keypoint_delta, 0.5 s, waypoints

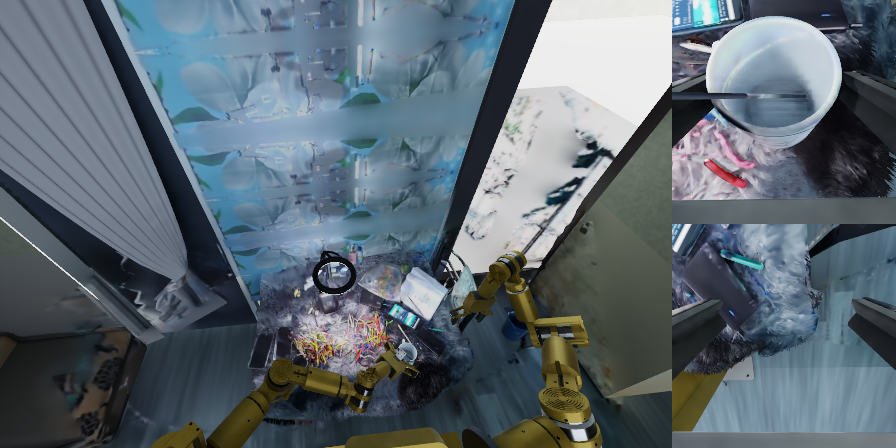R 496 1156 548, 0 100 3, 100 0 8, 91. L 263 1264 461, 53 71 46, 65 0 -76, 90. Camera 1318, -2 71 70, 100 3 0

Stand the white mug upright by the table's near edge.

R500499502501500500501500500 L469460472503501497498500504
